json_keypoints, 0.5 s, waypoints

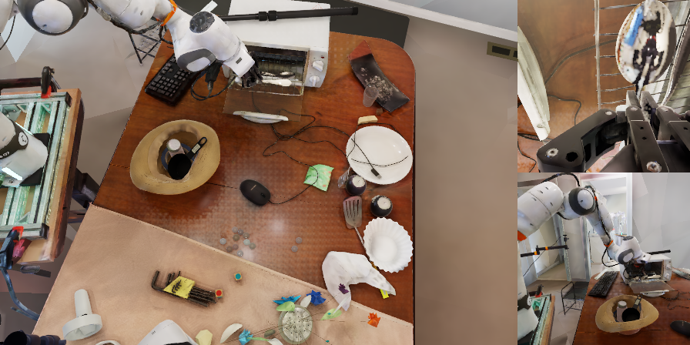R 729 268 98, 46 14 -88, 20 95 26, 9. Camera 660 -554 1078, 4 43 -90, 100 -8 0
{"arm": {"points": [674.1, 251.6, 203.0, 726.3, 254.4, 94.0, 732.2, 282.1, 101.5]}}

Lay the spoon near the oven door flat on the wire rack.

{"arm": {"points": [676.8, 252.6, 196.6, 729.3, 259.4, 88.5, 733.3, 278.4, 93.5]}}
